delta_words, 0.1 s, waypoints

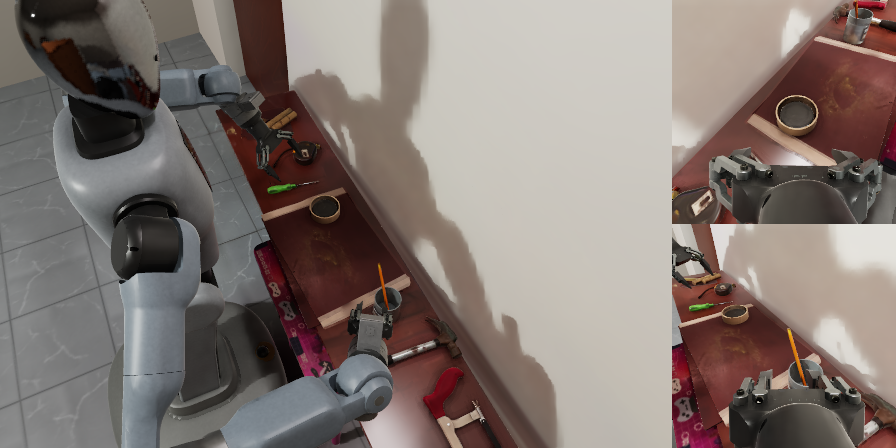R 77 1042 554, 11 57 81, 99 1 -14, 44. L -132 1088 1014, 57 77 -30, -53 6 -85, 103. Camera 1201, 0 80 60, 100 0 0

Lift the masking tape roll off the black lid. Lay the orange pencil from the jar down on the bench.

R right 17 down 4 away 15 ccw 8 close 2 L right 25 down 11 near 11 tipaway 2 cw 8 tipleft 3
